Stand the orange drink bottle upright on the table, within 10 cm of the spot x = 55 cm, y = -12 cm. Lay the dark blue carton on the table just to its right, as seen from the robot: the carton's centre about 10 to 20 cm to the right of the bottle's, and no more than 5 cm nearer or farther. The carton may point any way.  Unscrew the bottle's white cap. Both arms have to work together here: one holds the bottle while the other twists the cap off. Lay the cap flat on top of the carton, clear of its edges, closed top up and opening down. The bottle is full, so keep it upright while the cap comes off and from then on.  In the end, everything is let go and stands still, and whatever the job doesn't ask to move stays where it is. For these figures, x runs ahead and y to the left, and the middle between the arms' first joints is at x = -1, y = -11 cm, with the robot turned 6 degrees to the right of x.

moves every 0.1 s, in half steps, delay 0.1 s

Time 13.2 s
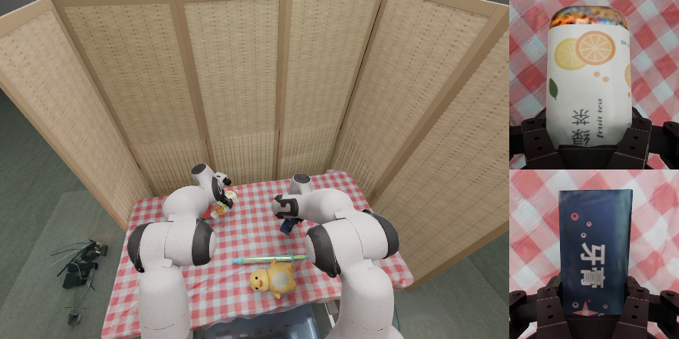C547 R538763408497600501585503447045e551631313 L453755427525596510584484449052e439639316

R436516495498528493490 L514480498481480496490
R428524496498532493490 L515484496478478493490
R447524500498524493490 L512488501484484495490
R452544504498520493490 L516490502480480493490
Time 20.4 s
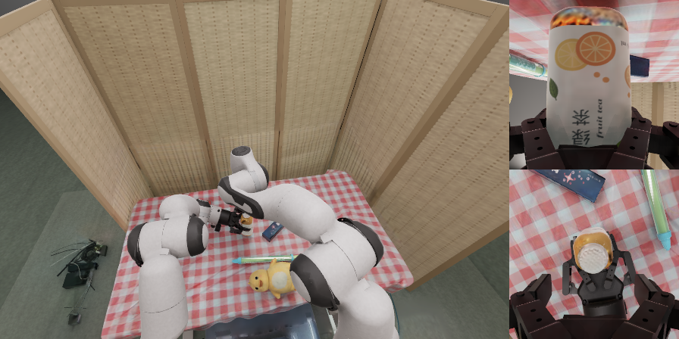C547 R481718401500600500472500404076e538626299 L486759400594532490511500599052e431651326

hold
R501508498500500500492 L501502498
R501516498500500500492 L501506498
R503546500500500500495 L500514500
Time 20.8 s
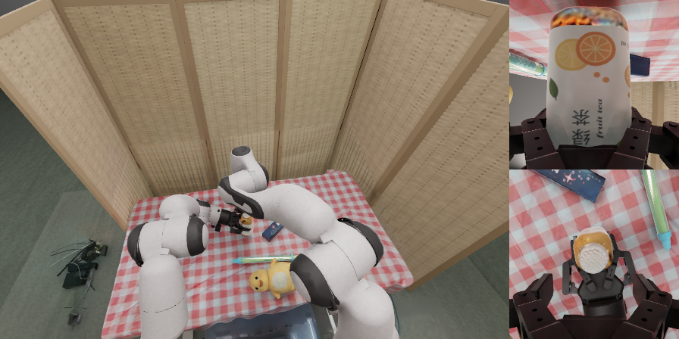C547 R481719401500600500472500404070e538626300 L486759400594531489511500599052e431651326

R503572500 L500522500
R503568500 L500520500
R502574501 L500518500
R500570500 L500514500
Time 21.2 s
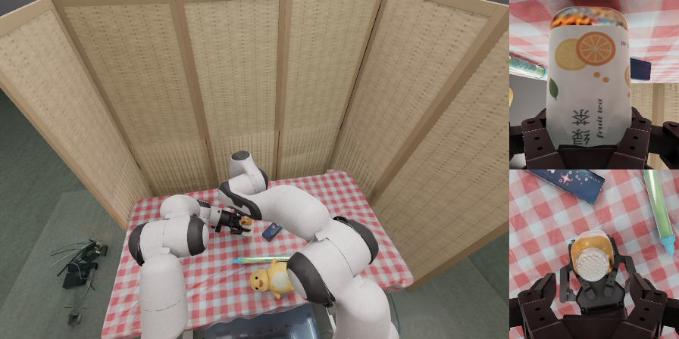C547 R481726401502600498472499404068e536627301 L487761400594531489511501599052e431652326

R500554500504500505500 L500514500
R498540499504500505500 L498514499
R498530499504500505500 L498514499
R498518499504500505500 L498514499
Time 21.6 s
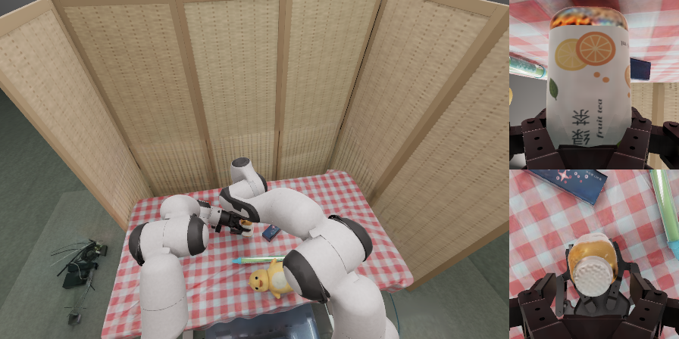C547 R482734401503600498472499404068e535629304 L487761400595531489511501599052e431652327

R497514498504500505500 L498514499
R497508498504500505500 L498514499
R497508498504500505500 L498514499
R497506498504500505500 L498512499
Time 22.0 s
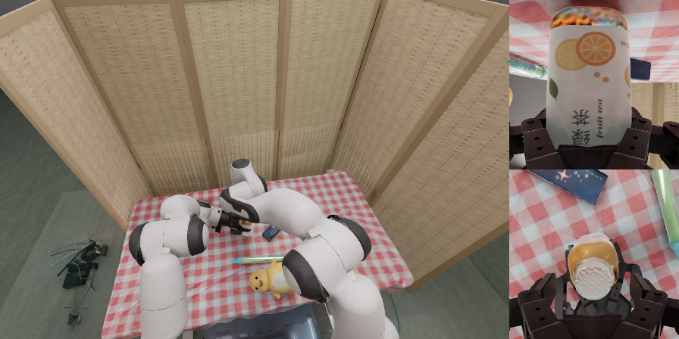C547 R482735401503600498472499404068e534630304 L487761400595531489511501599052e431652327

R497506498504500505500 L498512499
R498506496502500507460 L500512500
R498502496501500506460 L500512500
R498498493499500504460 L500510500
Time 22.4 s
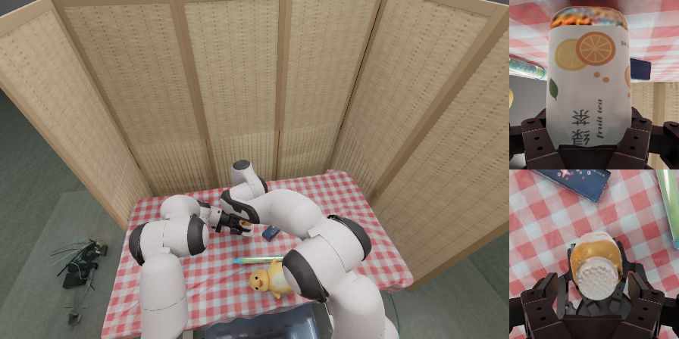C547 R482736401502600500472501404065e534630304 L487762400595530489511500599052e431652327

R499494494499500504460 L500510500
R499492494500500503460 L499510502
R502492497499500502461 L499510502
R503494500500498500467 L498510499
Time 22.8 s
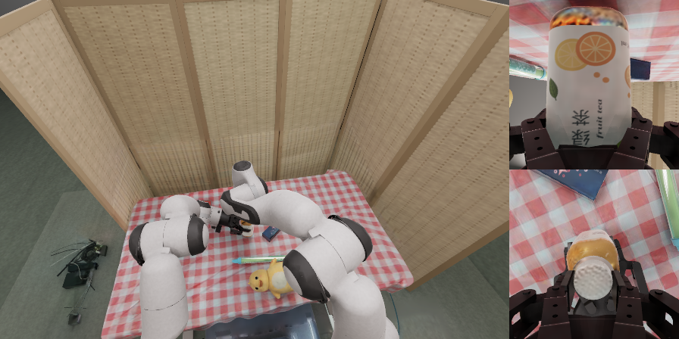C547 R481737401500600500471500404033e535629304 L487762400595530489511500599052e431653327

R503494500500498500467 L498510499
R503494500500498500467 L498512499
R503496500 L498512499
R501496498 L497512498
R500496500 L497512498
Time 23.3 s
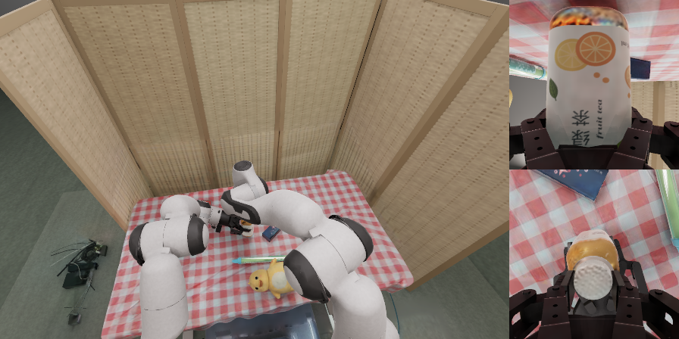C547 R481737401500600500471500404033e535629303 L487761400595530489511500599052e431653327

R500496500 L497512498
R500494500500476500490 L497512498
R500494500500452500490 L497512498
R500492500500412500490 L497512498
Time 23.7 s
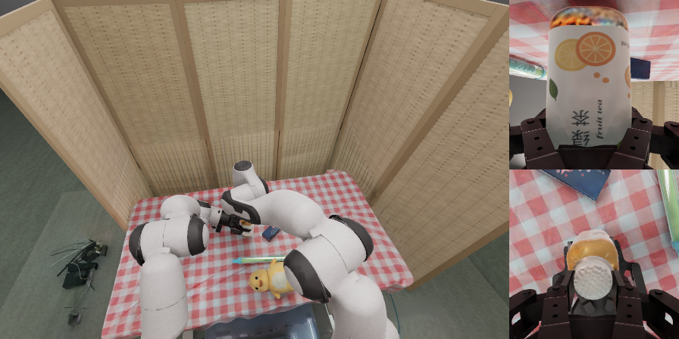C547 R481737401500600500478500403033e535629304 L487761400595530489511500599052e431653327

R500492500500380500490 L497512498
R502492501501358498490 L497512498
R502490501502348497490 L497512498
R500490503502344497490 L497512498
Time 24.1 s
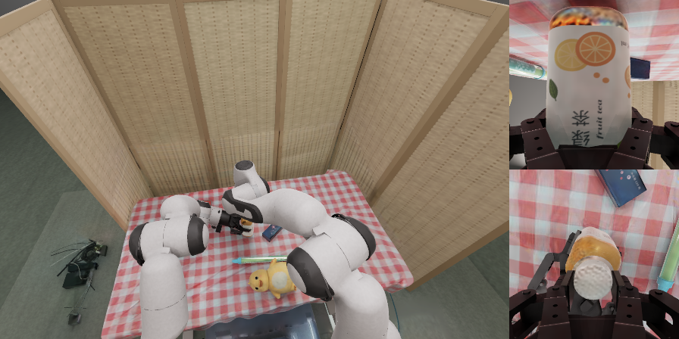C547 R481737400499600499535500406033e537629304 L487761400595530489511500599052e431653327

R500490503502342497490 L497512498
R499490504502342497490 L497512498
R499490504502340497490 L497512498
R499496504502340497490 L497512498
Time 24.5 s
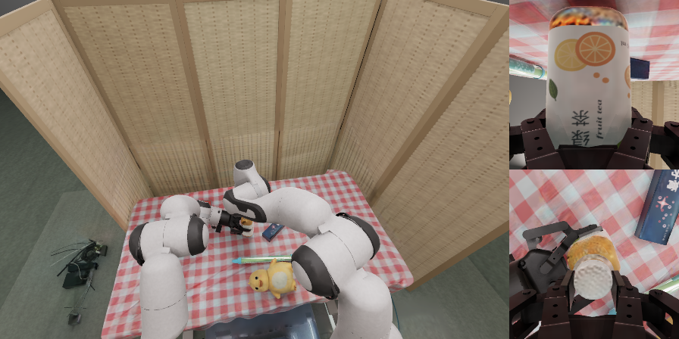C547 R481735400499600500592501461033e540628305 L487761400595530490511500599052e431653327

R499506504502340497490 L498510496
R502512504501340496490 L498510496
R502516504499340494490 L498510496
R505516504499340494490 L498510496
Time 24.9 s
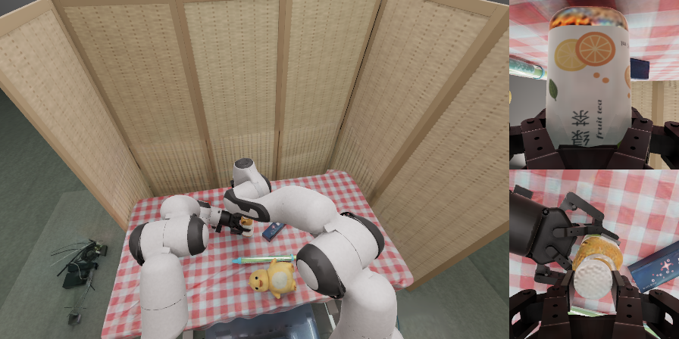C547 R481732400498600501591501541033e543627305 L487762400595530490511500599052e431653327

R503518502499340494490 L498510496
R503518502499340494490 L498510496
R503520502499340494490 L497510498
R503514502496370495490 L498510496
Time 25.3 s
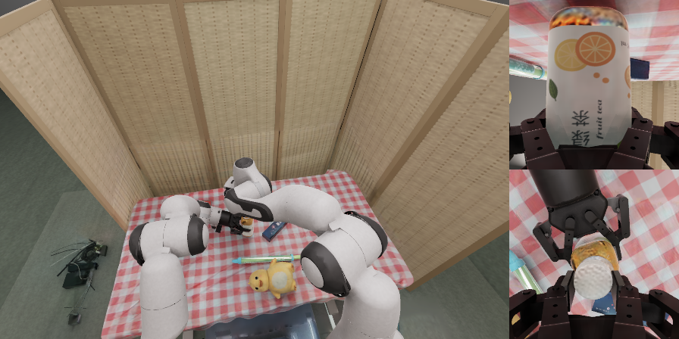C547 R481731400498600502533499595033e545627306 L487762400595530490511500599052e431653327

R502510504496402495490 L497510498
R501506506496434495490 L497510498
R500500507498454496490 L497510498
R498496506498466496490 L497510498
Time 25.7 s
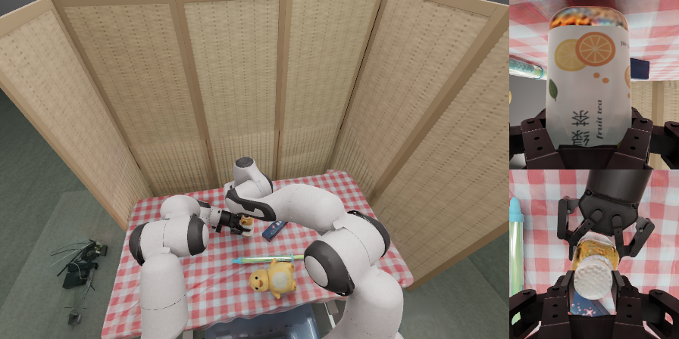C547 R482730400498600501483499598033e547627306 L487762400595530490511500599052e431653327

R500498507498476496490 L497510498
R501496506496480495490 L497510498
R502498507496482495490 L497510498
R502502507496486495490 L497510498
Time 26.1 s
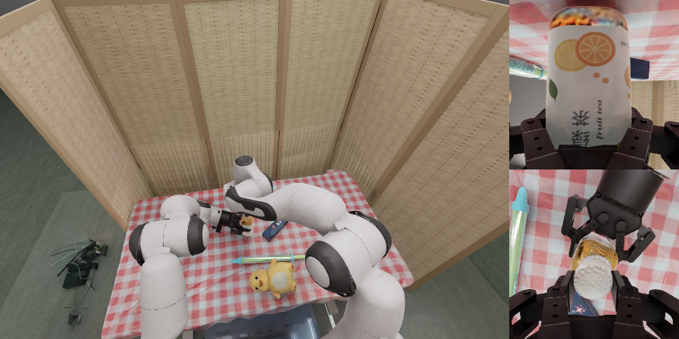C547 R481728400498600501469498595033e547627306 L487762400595530490511500599052e431653327

R501506508496492495490 L497510498
R501510508496496495490 L497510498
R501512508 L497510498
R501514508 L497512498
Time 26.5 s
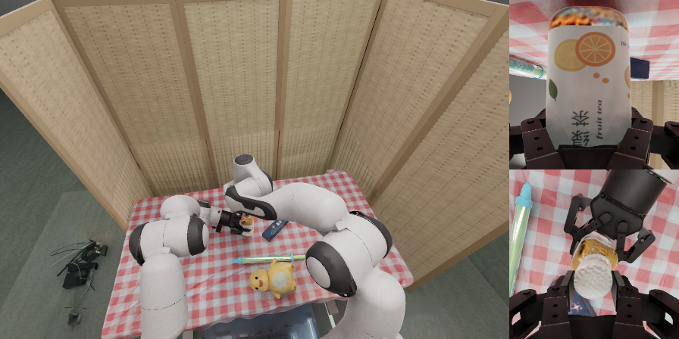C547 R481727400498600501465499594033e547626305 L487761400595530490511500599052e431653327

R501514508 L497512498
R498514509 L497512498
R496512509 L497512498
R494512508 L497512498
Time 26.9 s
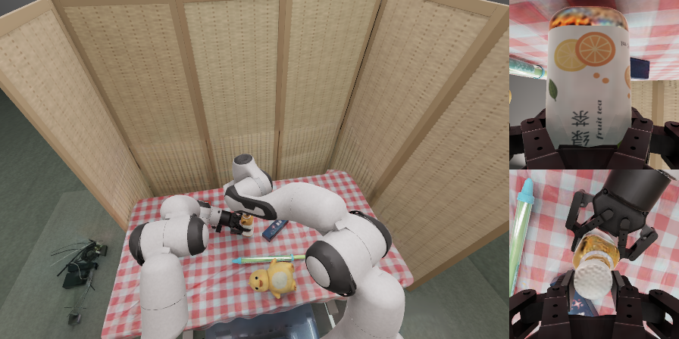C547 R482727400500600500464500593033e547627306 L487761400595530490511500599052e431653327

R494508505 L497512498
R496504502 L497512498
L497512498
R500496497 L497512498
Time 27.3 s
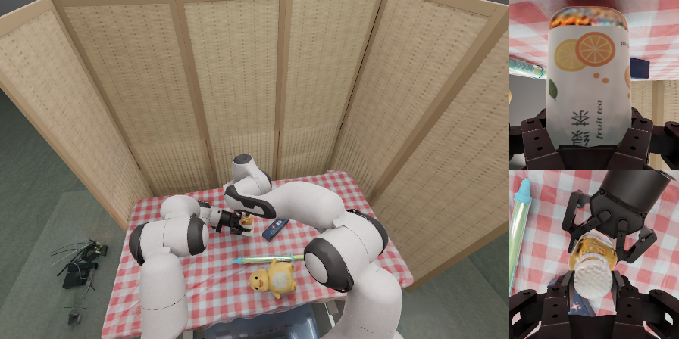C547 R481729401500600499464501593033e547628308 L487761400595530490511500599052e431653327

R500496497 L497512498
R502496497 L495512496
R502498497 L495512496
R502498497 L495512496
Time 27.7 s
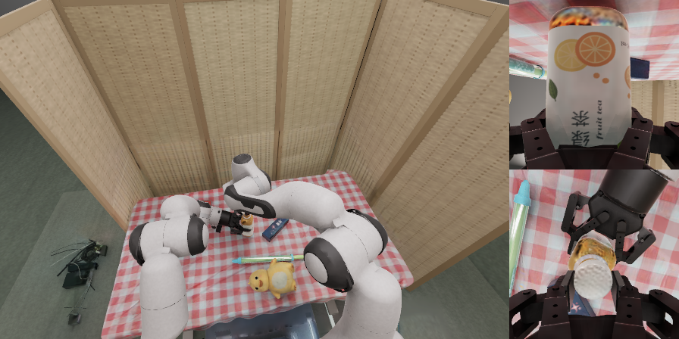C547 R481729401500600499465501594033e547628308 L487761400595530490511500599052e431653327

R502498497 L495512496
R502498497 L495512496
R502498497 L495512496
R502498497 L495512496
R502498497 L495512496
R502498497 L495512496
R502498497 L495512496
L495512496
L495512496
L495512496
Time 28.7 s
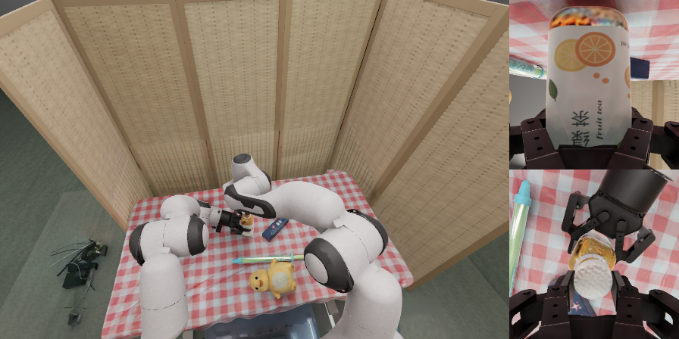C547 R481728401500600499465501594033e547628308 L487761400595530490511500599052e431653327

L495512496
L495512496
L495512496
L495512496
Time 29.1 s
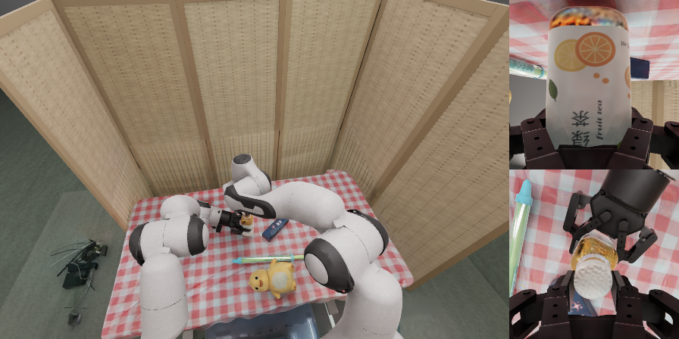C547 R481729400501600499465501594033e547628308 L487761400595530490511500599052e431653327

L495512496
R508500503 L497510498498500503533
R515500504 L497508498499500502533
R544500508 L498504499499500502533
R572500511502502501490 L500500500500500500525
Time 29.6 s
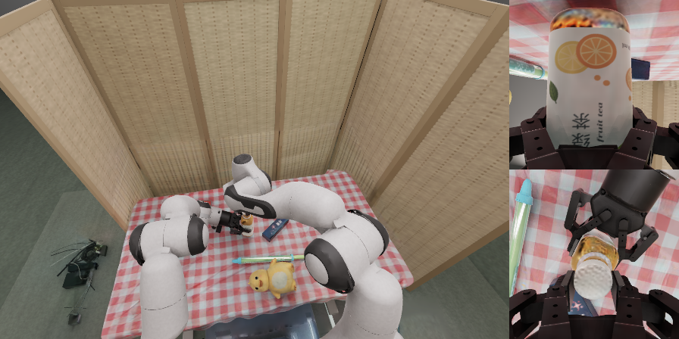C547 R482729400501600499465501594033e547628307 L487762400595530490511500599064e431653327

R572500511 L500490503500500500516
R580500513 L500484503501500498507
R582500511 L500482503
R586500512501498506490 L500482503
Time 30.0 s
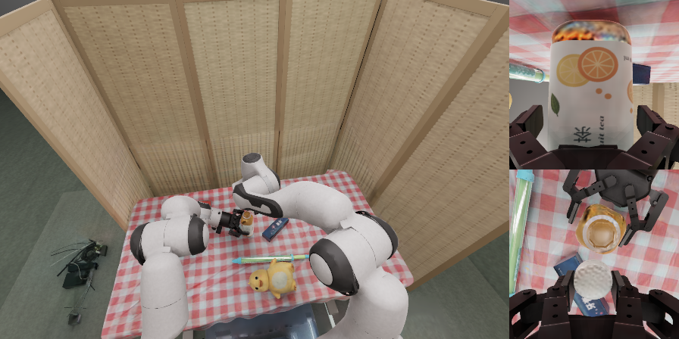C547 R494729402503600499467502595033e550626305 L487764400595530490511500599085e431654328

R590506510501500506490 L500482503
R592512511502500507490 L500482500
R589516511501500508490 L500482500
R576538509501498508490 L491480498
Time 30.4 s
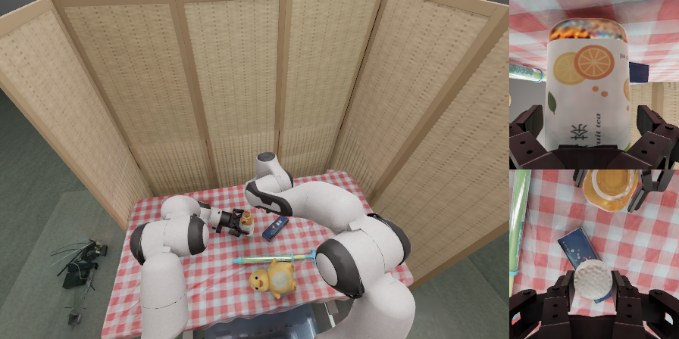C547 R508729404503600499469502595033e554624303 L487763400595530490511500599085e430654328

R564558508502498507490 L484476498
R550568507502498507490 L477474498
R528582506501496506490 L464468498
R511594508501496506490 L452462497
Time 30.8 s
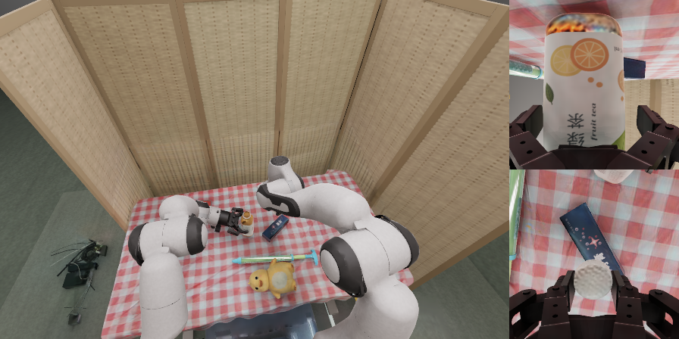C547 R518735404503600499470502595033e556623303 L486762401595529491510499599085e430654327

R500596513501496506490 L449462494
R496602515502496504490 L443462492496504505500
R497602518502496504490 L443462490495506506500
R496596519 L447466488495506506500
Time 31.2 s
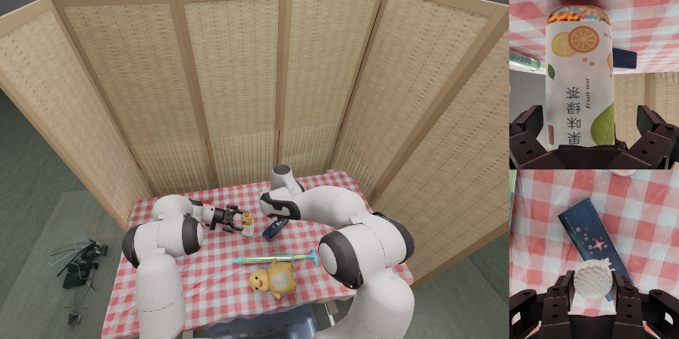C547 R521748403501600498469502595033e557626308 L478756403596527493508497600085e427652326

R496574519 L460472487495506506500
R494564518 L465478486495506506500
R494554518 L471482486494506505500
R493548520 L474484485494506505500
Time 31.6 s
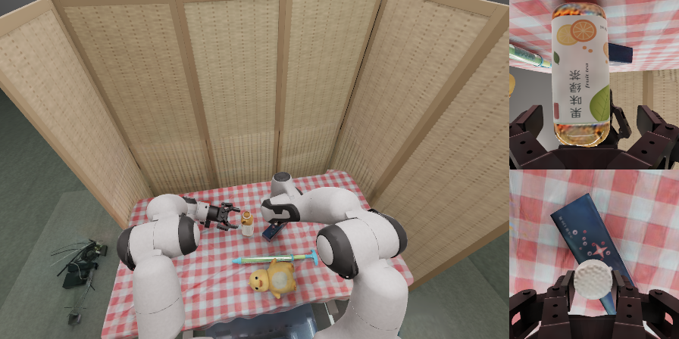C547 R521759403501600498468502595033e557630313 L472753404596528493508497600085e425650325

R492546517 L476484485494506505500
R492542517 L478486486494506505500
R492538517 L479486484495506506500
R492536517 L481488486495506506500
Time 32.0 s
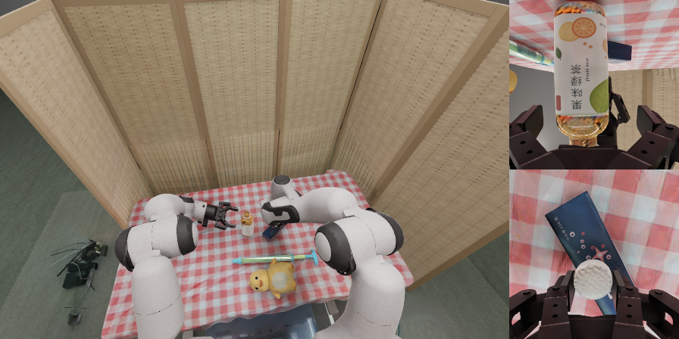C547 R521763403501600498468502595033e557632315 L470751404596527493508497600085e424650324

R494534518 L481488486495506506500
R494534518 L482488484494506505500
R494530518 L482490484494506505500
R494526518 L486492482494506505500
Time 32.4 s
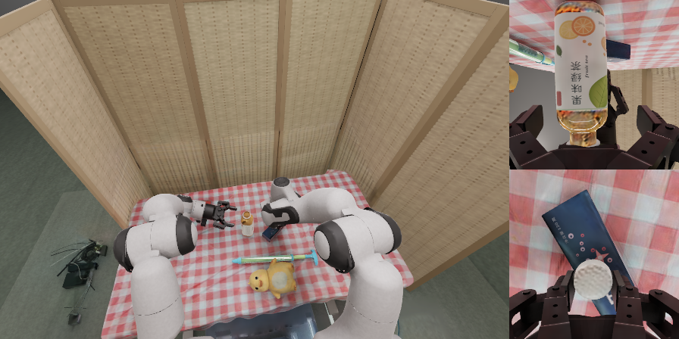C547 R521766403501600498468502595033e557633317 L468750404596527493508497600085e423650324

R494520518 L489494484494506505500
R493516520 L492494484494506505500
R493516520 L492496484495506506500
R493514520 L492496484495506506500
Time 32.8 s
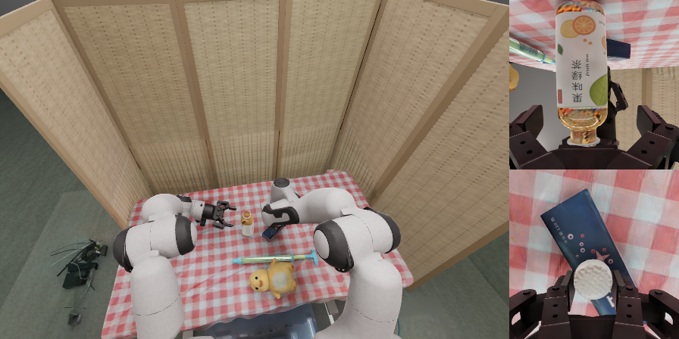C547 R521767403500600498468502595033e557634318 L468750404596527492509497600085e423649324

R492514517 L492496487495504506500
R495512514 L497496490496502505500
R497506510 L500498493
R498502506 L504500495
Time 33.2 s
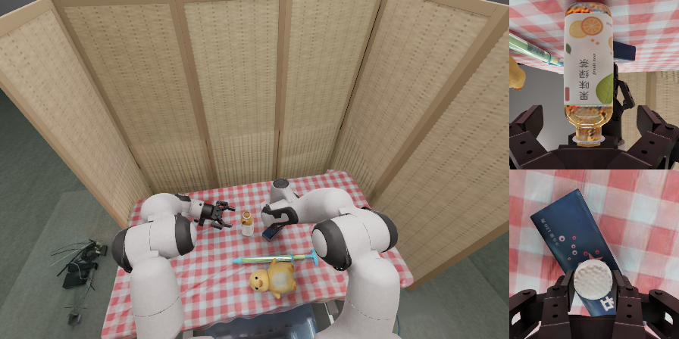C547 R520769405500600499468501595033e556635319 L466749403595529490510499599085e423649323

L505504496
L504504495
R501496498 L502504497
R502498497
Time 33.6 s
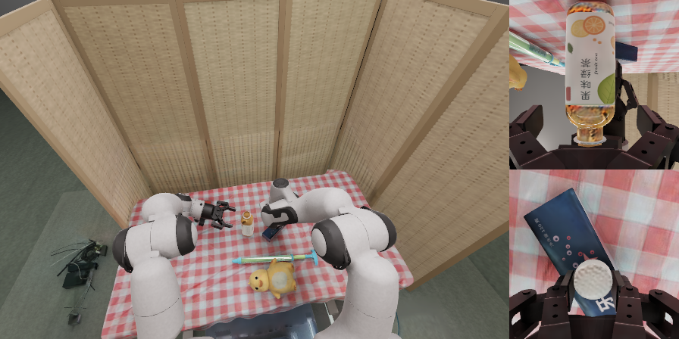C547 R520769406500600500468500595033e556636320 L467749402595530489511500599085e424648323

R502498497
R501498496
R502498497
R501498496
R501498496
R502498497
R501498496
R501498496
R501498496
R501498496
R501498496
R501498496
R501500498
R503500500
R502506501
R500512503
R500514503
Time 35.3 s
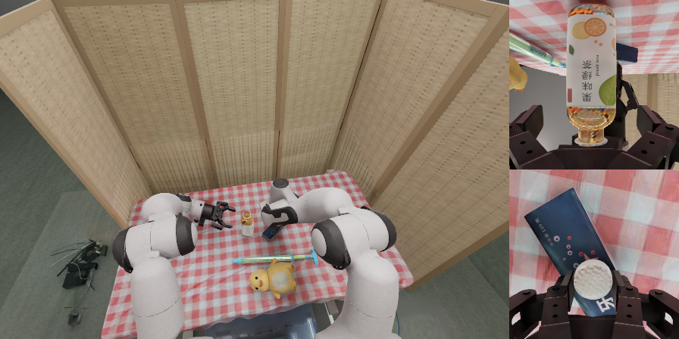C547 R520769405500600500468500595033e556636320 L467749402595530490511500599085e424648323

R500516503
R501514506
R500514507
R500512507502500501531
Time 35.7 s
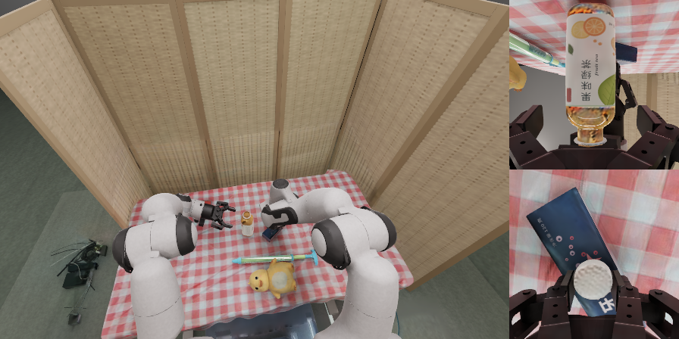C547 R520770405500600499468501595033e556636320 L467749402595530490511500599085e424648323

R500512507502500501531
R498512509502500501531
R498512509502500501524
R497510508502500501516
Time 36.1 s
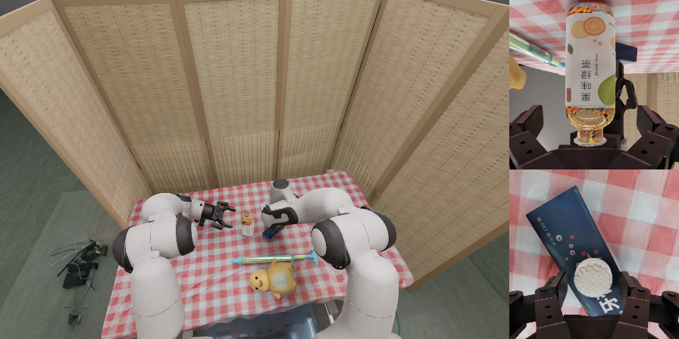C547 R520770405501600499468501595052e556636320 L467749402595530490511500599085e424648323

R497506508502500501508
R497502508
R498498506
R498496506
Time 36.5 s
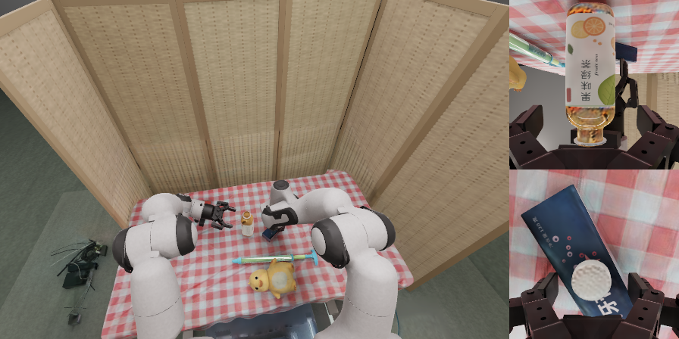C547 R520772405500600500468500595064e556637321 L467749402595530490511500599085e424648323

R498498503
hold
hold
hold
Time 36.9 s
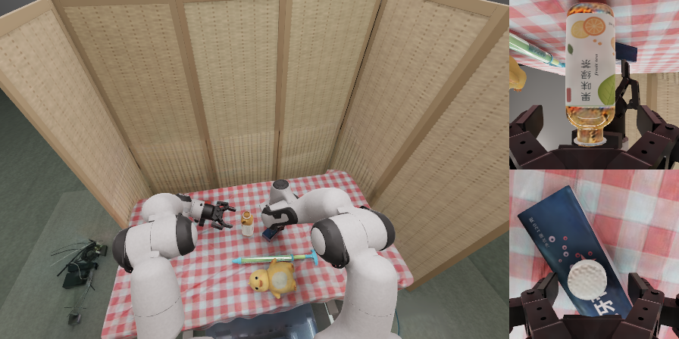C547 R520771406500600500468499595064e556636320 L467749402595530490511500599085e424648323

R501494498
R501486498
R501454498
R502424497
R503390492
R502364487
R502358481
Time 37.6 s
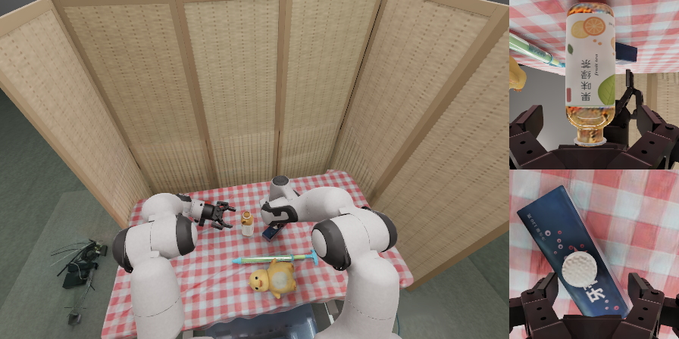C547 R520764409501600502469498595064e556634318 L467749402595530490511500599085e424648323

R502362477493498502500
R505398474493498502500
R505430474493496502500
R505464474493496502500
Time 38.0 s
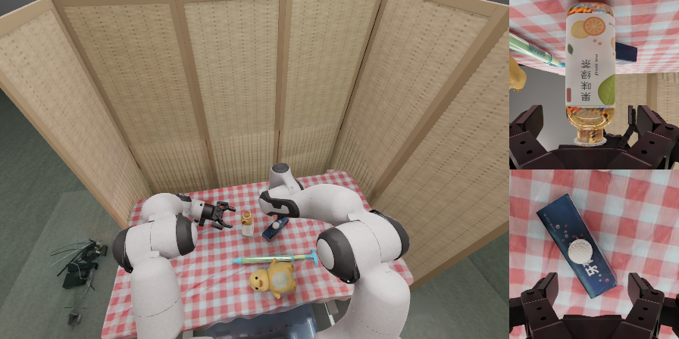C547 R520746409502600503470498595064e556628310 L467749402595530490511500599085e424648323

R504484475492496504500
R502492477492496504500
R502494477494496505500
R501494478494496505500
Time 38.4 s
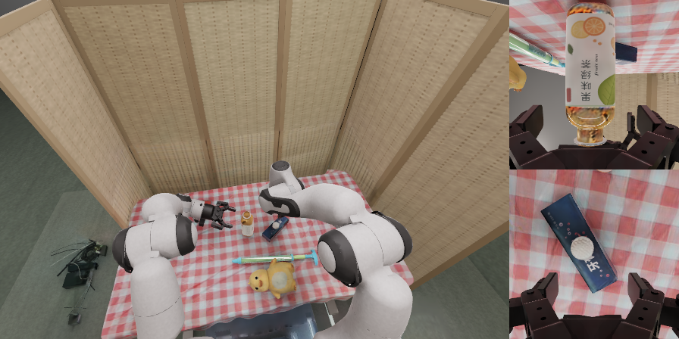C547 R520743409502600503470498595064e557627308 L467749402595530490511500599085e424648323

R500494477494496505500
R503494480495496504500
R503494482
R504494488
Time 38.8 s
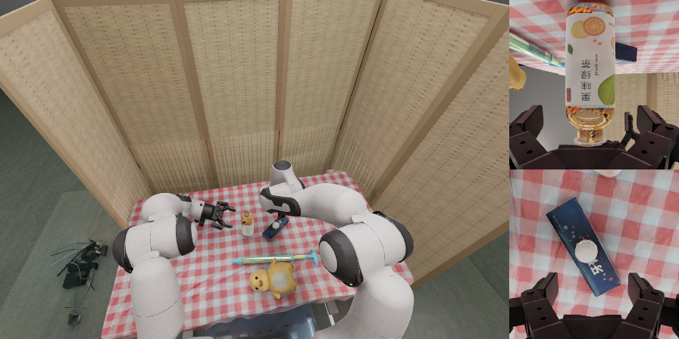C547 R520743407500600500469500595064e557626308 L467749402595530490510500599085e424648323

R502494491
R501496496
hold
hold
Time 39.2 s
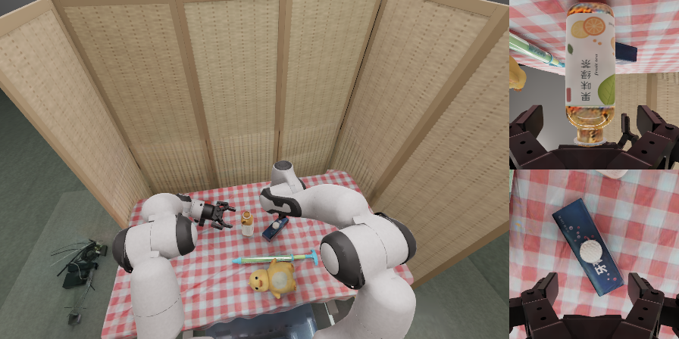C547 R520742406500600500468500595064e557626307 L467749402595530490510500599085e424648323

hold
hold
hold
hold
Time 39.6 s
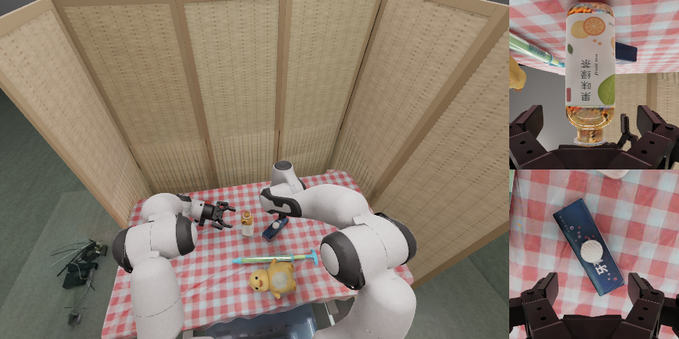C547 R520742406500600500468500595064e557625306 L467749402595530490510500599085e424648323

hold
hold
hold
hold
